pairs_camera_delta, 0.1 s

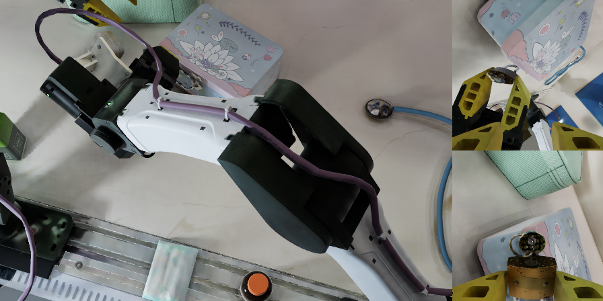R -105 -137 739, 25 -60 76, 57 -55 -61, 29. L -153 -214 692, 72 54 44, 68 -66 -32, 32. Camera 701, 0 -42 -91

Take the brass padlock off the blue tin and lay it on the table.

R: position x=+30 y=+30 z=+18 rotation rx=-1.7 ry=+7.3 rz=-1.1 grip=-29 | L: position x=+0 y=+0 z=+0 grip=+1
